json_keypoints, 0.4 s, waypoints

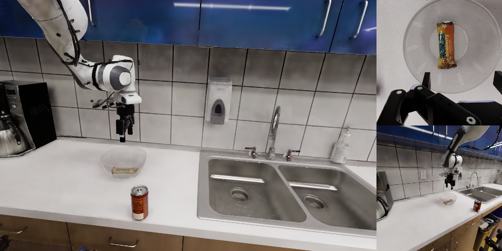R 667 -39 174, -1 0 -100, 100 4 -1, 88. Camera -74 -365 500, 95 7 -31, 9 -99 6
{"arm": {"points": [667.4, -39.4, 294.5, 612.9, -41.4, 174.8, 720.4, -36.9, 174.1]}}

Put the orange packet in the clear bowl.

{"arm": {"points": [662.3, -37.1, 296.9, 608.6, -39.7, 176.9, 716.1, -35.2, 177.0]}}
